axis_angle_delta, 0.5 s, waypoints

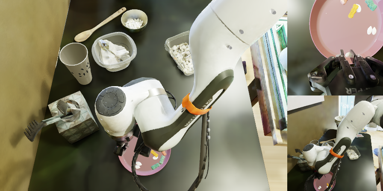R 615 328 23, -4 -1 -100, 22 98 -2, 23. Camera 537 537 817, 4 -45 -89, -100 -8 0

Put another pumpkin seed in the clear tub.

position: 0.5 0.4 -0.9; rotation: 0.66 -0.71 -0.26 1.5; gripper: 2.2
